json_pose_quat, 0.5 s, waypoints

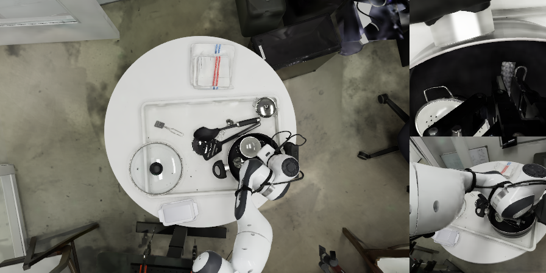R 618 -392 45, 2 9 -100, -100 -7 -3, 13. Camera 650 -115 1526, 4 0 -100, 8 -100 0
{"arm": {"position": [0.618, -0.392, 0.045], "rotation": [0.039, -0.731, 0.681, 0.020], "gripper": 0.013}}

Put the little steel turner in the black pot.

{"arm": {"position": [0.617, -0.395, 0.046], "rotation": [0.017, -0.736, 0.676, 0.020], "gripper": 0.027}}
